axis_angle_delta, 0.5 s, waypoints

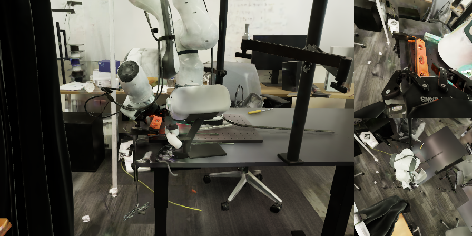R 144 40 58, -18 -69 -70, -98 7 19, 65. Camera 75 1127 435, -2 -95 -32, -100 2 0

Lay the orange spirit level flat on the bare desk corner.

position: 0.0 -0.2 0.0; rotation: 0.55 -0.61 -0.57 1.0; gripper: 0.3
